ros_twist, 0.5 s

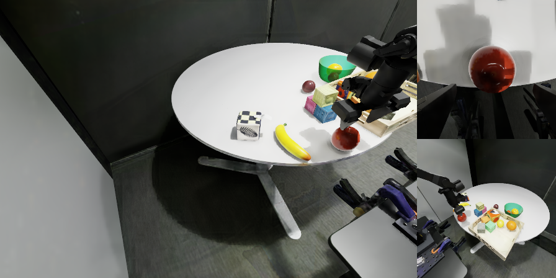R 292 1 103, 11 -1 -99, -17 -99 0, 83. Camera 42 543 527, 68 -22 -70, -41 -91 -10

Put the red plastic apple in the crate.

twist: {linear: {x: 0.005, y: -0.001, z: -0.025}, angular: {x: 0.00, y: 0.00, z: 0.00}}
gripper: {position: 0.086}
